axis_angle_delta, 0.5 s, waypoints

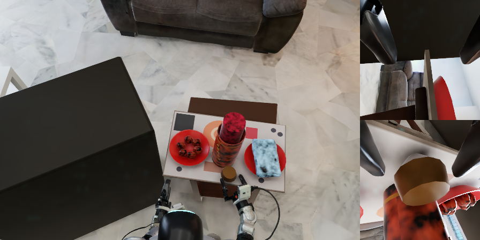R 315 -189 789, 94 33 -11, -30 94 18, 78. L 291 72 751, 99 -17 0, 0 0 100, 78. Camera -102 -10 2057, 48 3 -88, 3 -100 -1

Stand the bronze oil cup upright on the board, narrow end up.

right position: 2.2 1.0 -0.3; rotation: -0.68 0.10 0.73 0.5
left position: 0.0 0.0 0.0
